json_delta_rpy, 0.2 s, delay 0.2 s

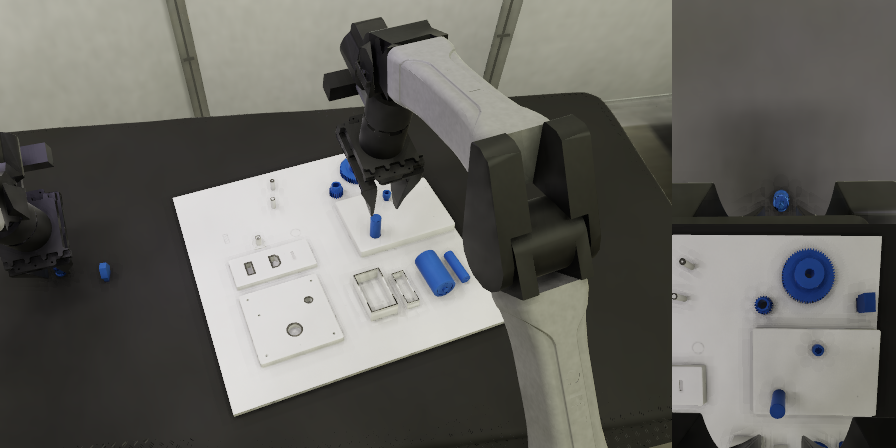R 444 -159 93, 24 5 -97, 19 -98 0, 34. L 464 299 21, 53 5 -85, 10 -99 0, 26. Camera -121 -5 711, 66 -10 -75, -16 -99 -1

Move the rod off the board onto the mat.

{"right": {"position": {"x": -0.5, "y": -0.5, "z": -0.2}, "grip": 0.47}, "left": {"position": {"x": -29.5, "y": -26.8, "z": 22.1}, "rotation": {"roll": -1.3, "pitch": 5.5, "yaw": 2.9}, "grip": 0.35}}
